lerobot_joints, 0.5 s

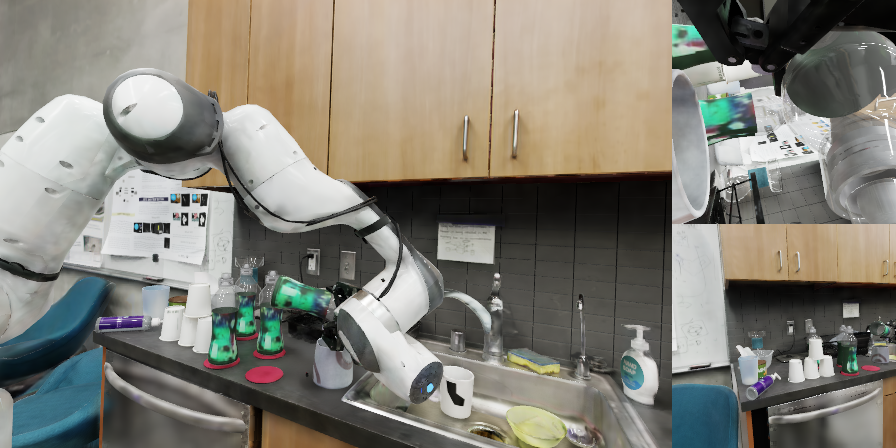R joints -50 29 -2 -114 83 75 138, 530 -231 312, 61 78 10, 11 -21 97, 69. Camera -163 -563 499, 91 41 0, 41 -91 4
{"j1.pos": -50.5, "j2.pos": 29.1, "j3.pos": -1.8, "j4.pos": -113.9, "j5.pos": 83.3, "j6.pos": 75.5, "j7.pos": 138.5, "grip.pos": 77}

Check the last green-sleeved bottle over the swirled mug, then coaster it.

{"j1.pos": -50.3, "j2.pos": 28.8, "j3.pos": 0.6, "j4.pos": -119.9, "j5.pos": 86.6, "j6.pos": 71.8, "j7.pos": 143.6, "grip.pos": 34}
